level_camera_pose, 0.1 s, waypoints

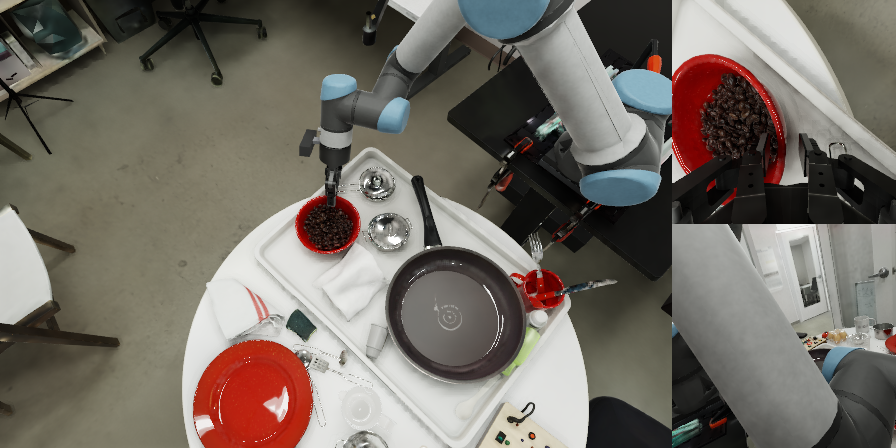R -23 960 550, -6 90 -44, 13 44 89, 27. Camera 1017, -1 90 44, 100 1 0
R494740387494590456513544589027

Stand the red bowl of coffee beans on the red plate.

R494741387494590456513545589027
